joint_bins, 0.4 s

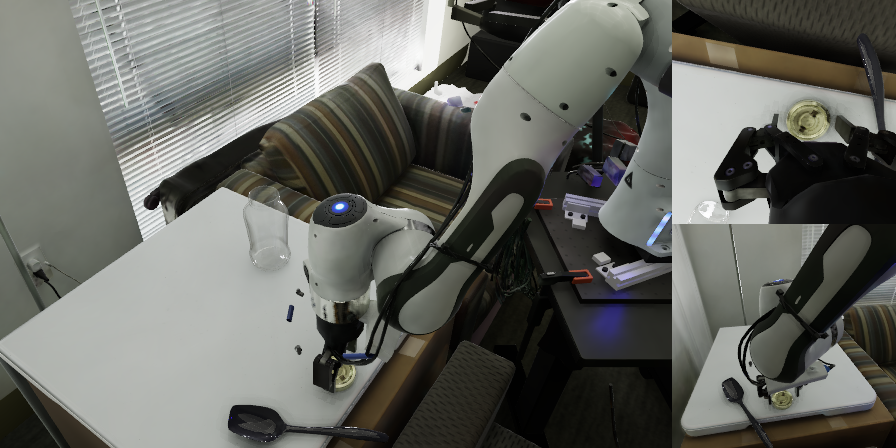R joints 43 54 -20 -99 32 148 28, 584 256 17, -1 0 -100, 42 91 0, 83. Camera 594 775 760, 0 -77 -63, -100 0 0

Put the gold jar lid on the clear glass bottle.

128 128 128 128 128 128 128 242
